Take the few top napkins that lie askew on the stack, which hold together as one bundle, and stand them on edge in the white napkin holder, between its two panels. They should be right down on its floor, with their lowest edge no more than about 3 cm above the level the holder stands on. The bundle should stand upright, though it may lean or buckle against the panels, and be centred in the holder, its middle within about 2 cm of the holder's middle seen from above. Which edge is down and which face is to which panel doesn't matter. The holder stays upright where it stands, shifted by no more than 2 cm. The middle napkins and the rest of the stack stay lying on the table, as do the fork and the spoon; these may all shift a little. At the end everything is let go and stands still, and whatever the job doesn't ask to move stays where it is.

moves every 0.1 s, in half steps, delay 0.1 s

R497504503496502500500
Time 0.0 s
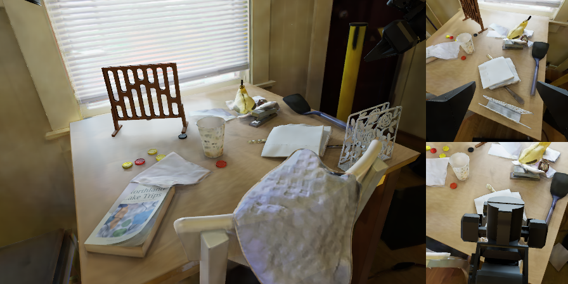C529 R593541416447567552571502571087

R482518512484506502500
R467534523471512508500
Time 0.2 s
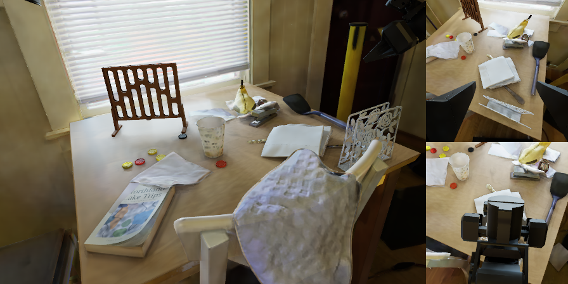C529 R592542417447568551571503570086

R454552533457518510500
R446568538446524510500
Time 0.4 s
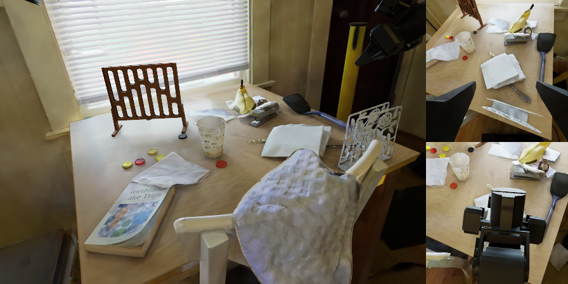C529 R588546419448572545575513565086

R441586543438530509500
R443596544432536507500
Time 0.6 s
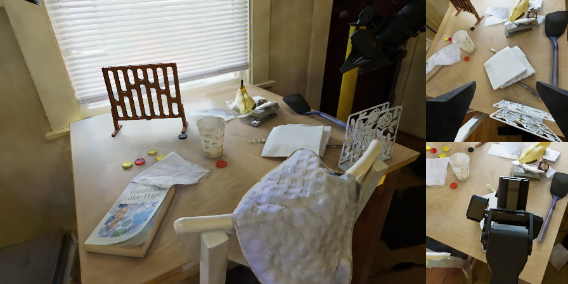C529 R583554423449579535579528554086

R448606543431540506500
R454606539433540505500
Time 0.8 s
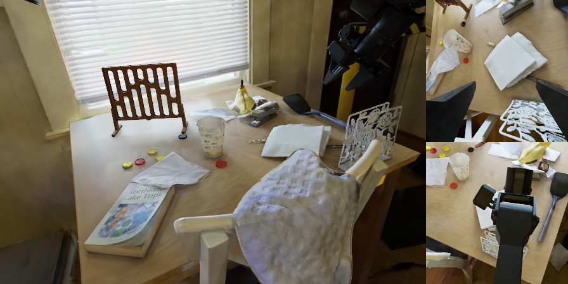C529 R577564427451584522585540535086

R463604532439540501500
R472590525449534499500
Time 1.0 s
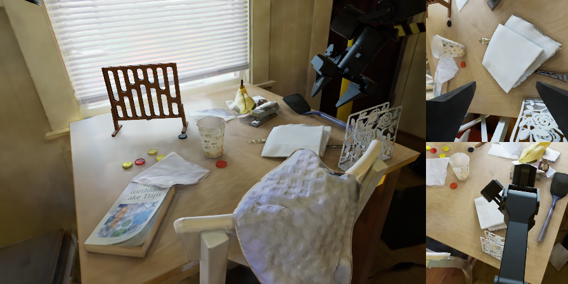C529 R573575431453588509588546511086

R480572518461526499500
R490544509477516499500
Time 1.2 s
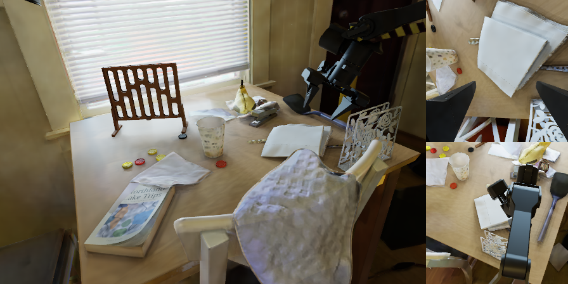C529 R570584433454589500589546493086

R496516505492508499500
hold
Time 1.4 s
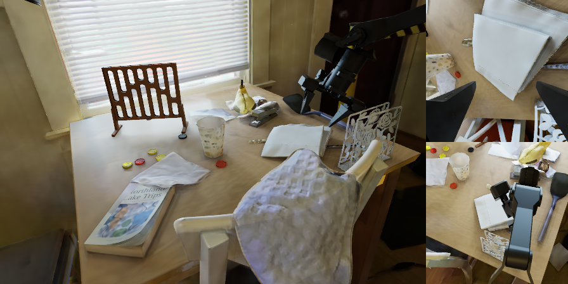C529 R570587434454589496588545486086

hold
hold
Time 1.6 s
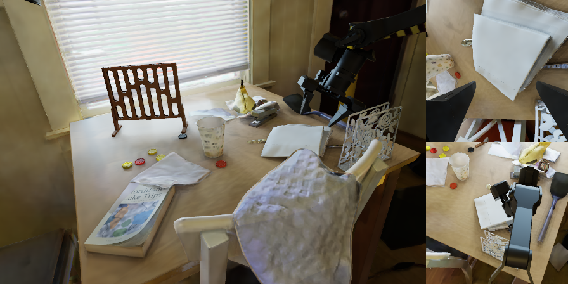C529 R569588434454589496588545486086

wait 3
R506508500500498500488
R512516503500500500488
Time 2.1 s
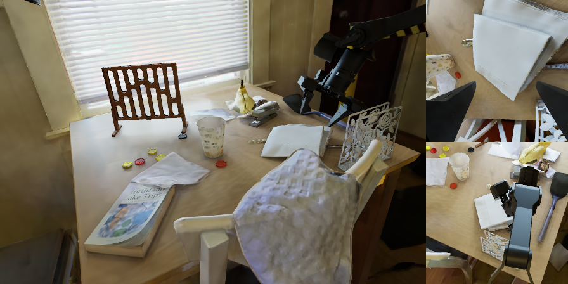C529 R569588434454589496588545486082

R512524503502500501485
R511526500500500500492
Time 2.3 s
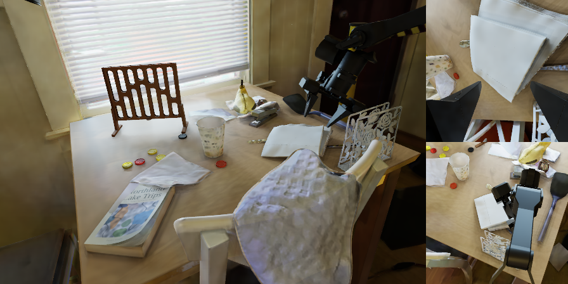C529 R571589435454589496588545486069

R507518499500500500495
R509518499500500500494
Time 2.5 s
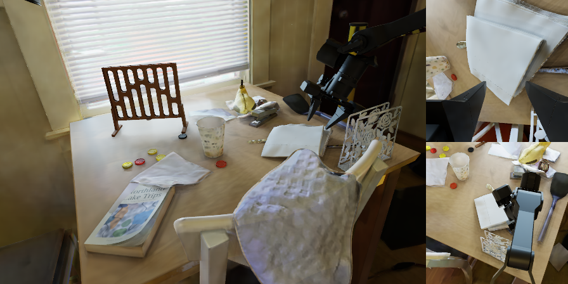C529 R572592434454589497588545486060

R512524498500500500485
R507520499
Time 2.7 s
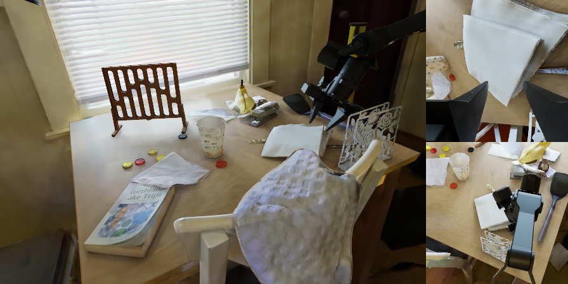C529 R573594434454589497588545486049

R507520499500498500490
R506524500500498500487
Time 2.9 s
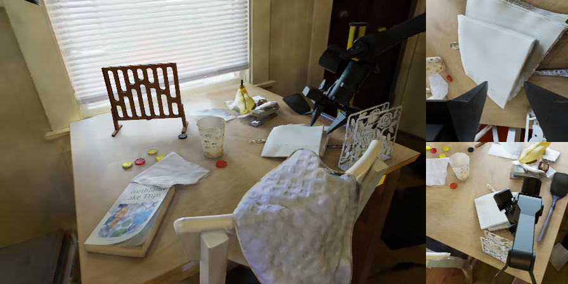C529 R573595434454589497588545486044

R503520499
R504518500498500499491
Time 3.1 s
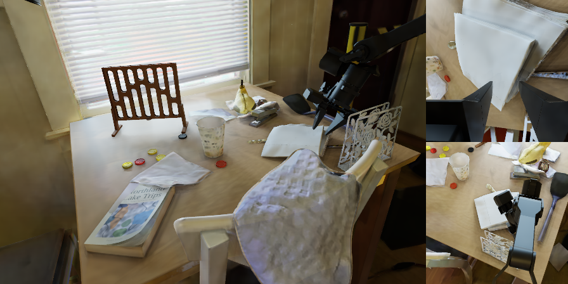C529 R574598434454589496588545487038

R507518499500500500489
R505520498500500500494
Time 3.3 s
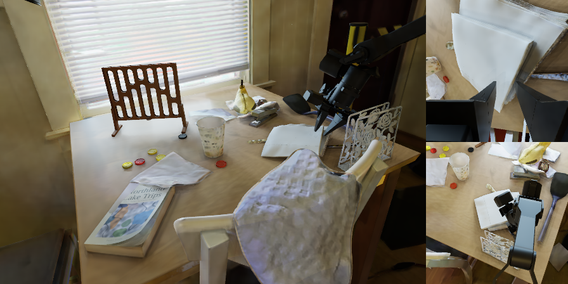C529 R574599434454589496588545486027

R504518500500500500493
R502510501500500500493
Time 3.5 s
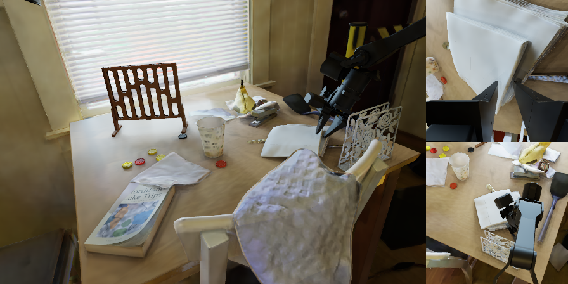C529 R575601434454589496588545486020

R502508501
R504508502498500499491
